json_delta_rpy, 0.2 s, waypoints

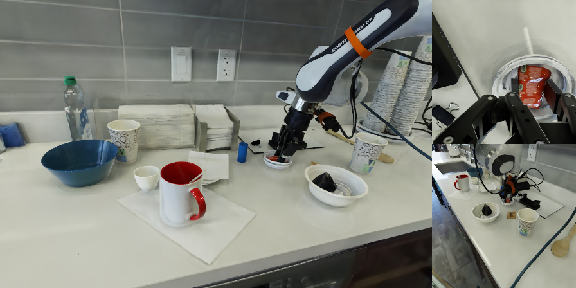R 606 -121 24, 15 14 -98, -76 65 -3, 32. Camera 217 506 395, 67 -60 -44, -64 -77 8

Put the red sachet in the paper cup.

{"arm": {"position": {"x": 3.0, "y": -0.5, "z": -1.0}, "rotation": {"roll": 0.0, "pitch": 0.0, "yaw": 0.1}, "grip": 0.00}}
